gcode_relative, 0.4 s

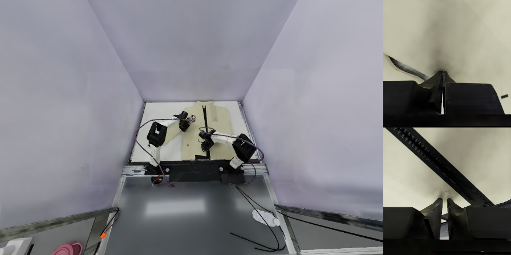R 165 -91 30, 3 1 -100, -73 -68 -3, 7. L 366 81 25, 18 -32 -93, -78 -62 6, 0. Camera -153 16 959, 51 0 -86, -1 -100 -1

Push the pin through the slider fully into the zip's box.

T1 G91 G1 X-2.7 Y-6.2 Z-0.4 A0.0 B0.0 C1.8 S0.0
T2 G91 G1 X-0.4 Y0.1 Z0.0 A-0.2 B0.1 C0.1 S0.0
